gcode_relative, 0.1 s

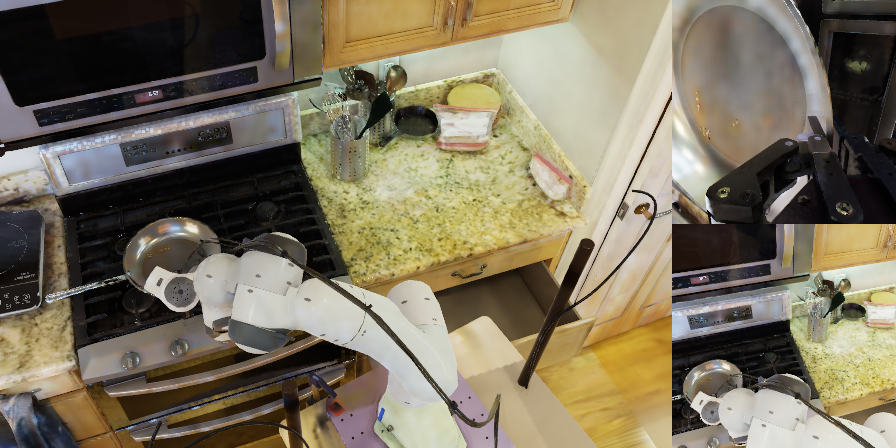R 592 329 50, 57 -8 -82, -81 14 -57, 11. Camera -499 485 1556, 56 -33 -76, -51 -86 0

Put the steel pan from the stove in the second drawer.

G91 G1 X2.5 Y-0.2 Z6.0 A0.4 B3.1 C-0.1 S0.0
